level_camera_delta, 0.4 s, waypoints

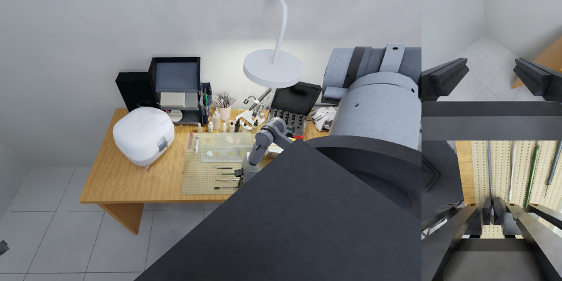R 137 854 409, -10 99 0, 0 0 100, 5. L -777 790 125, -47 68 56, 75 -2 66, 74. Base. Head -40 52. Camera 873, 0 79 62, 100 0 0

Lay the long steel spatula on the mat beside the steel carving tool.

R500476505500500502510 L500500500 B500500500 E501500
